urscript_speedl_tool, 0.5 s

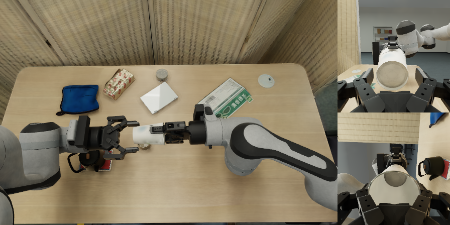R -50 654 230, -100 0 -4, 0 100 -1, 67. L -111 658 225, 100 -5 3, 3 0 -100, 74. Camera 880, -1 91 42, 100 1 0

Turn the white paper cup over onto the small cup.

speedl(in_tool([0.000, 0.000, 0.000, 0.00, 0.00, 0.00]), a=5) # right
rq_move(54) # right
speedl(in_tool([0.001, 0.000, -0.001, 0.00, 0.01, 0.00]), a=5) # left
rq_move(84) # left
